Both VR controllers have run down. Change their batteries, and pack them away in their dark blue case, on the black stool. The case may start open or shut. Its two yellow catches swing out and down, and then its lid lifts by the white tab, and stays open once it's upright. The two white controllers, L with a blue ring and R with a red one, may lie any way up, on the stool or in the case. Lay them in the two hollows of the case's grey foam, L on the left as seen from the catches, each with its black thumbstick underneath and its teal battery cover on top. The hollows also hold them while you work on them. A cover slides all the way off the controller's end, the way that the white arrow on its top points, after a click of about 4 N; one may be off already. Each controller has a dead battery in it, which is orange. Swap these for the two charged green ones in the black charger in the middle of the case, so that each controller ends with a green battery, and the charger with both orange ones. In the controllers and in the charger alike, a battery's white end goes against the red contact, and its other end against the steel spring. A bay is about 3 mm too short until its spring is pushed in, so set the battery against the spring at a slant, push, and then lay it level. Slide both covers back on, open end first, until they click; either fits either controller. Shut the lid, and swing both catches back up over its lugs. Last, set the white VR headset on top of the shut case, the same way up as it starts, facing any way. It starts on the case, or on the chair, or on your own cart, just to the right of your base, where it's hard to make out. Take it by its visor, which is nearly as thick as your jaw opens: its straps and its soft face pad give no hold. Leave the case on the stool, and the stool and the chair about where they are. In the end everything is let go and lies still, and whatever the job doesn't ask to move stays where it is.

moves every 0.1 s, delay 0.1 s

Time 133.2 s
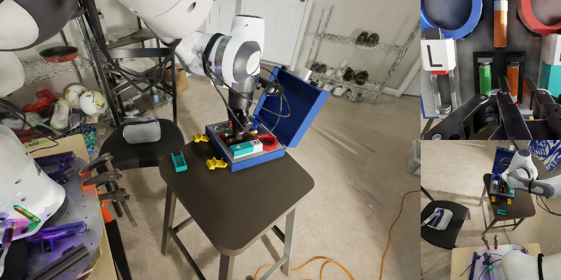C540 R526608390503600499539498408022e454491309

R486493514500500503500
R488496510500500504500
R489498510500500504500
R491498509500501503500
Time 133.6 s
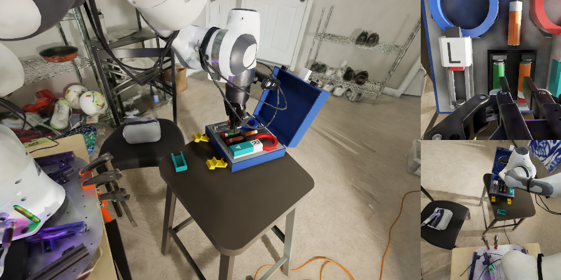C540 R524607394504600499540498408022e454489310

R492499509501501503500
R492499508501501503500
R494502506501501503500
R496504505501501503500
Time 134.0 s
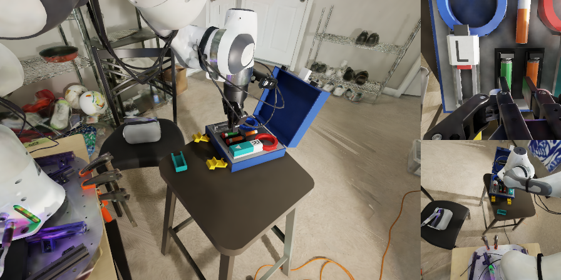C540 R522607395503600499539498408022e454490311

R497505504501500503500
R498505504
R498504504
R498503504
